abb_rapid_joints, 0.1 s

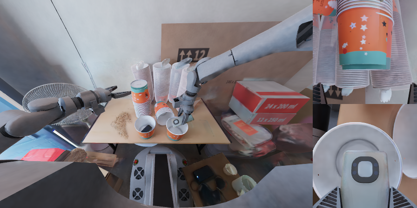R joints 47 -37 -139 -114 52 -39 35, 306 -152 179, 1 5 -100, 98 18 2, 69. L joints 115 54 -39 -133 120 -23 14, 383 258 392, 84 -48 -26, 50 87 1, 119. Base. Camera -110 22 708, 74 2 -67, 1 -100 -1
T_ROB_R: MoveAbsJ [46.7,-36.6,-138.5,-113.9,51.7,-38.7,35.1], vmax, fine, tool0;
T_ROB_R: g_MoveTo 69.0;
T_ROB_L: MoveAbsJ [114.7,54.3,-39.2,-133.0,120.0,-23.2,14.4], vmax, fine, tool0;
T_ROB_L: g_MoveTo 119.4;
Set_base [0.0,0.0,0.0];

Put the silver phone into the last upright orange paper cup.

T_ROB_R: MoveAbsJ [43.0,-31.2,-136.6,-112.0,53.9,-43.8,31.9], vmax, fine, tool0;
T_ROB_R: g_MoveTo 58.7;
T_ROB_L: g_MoveTo 120.0;
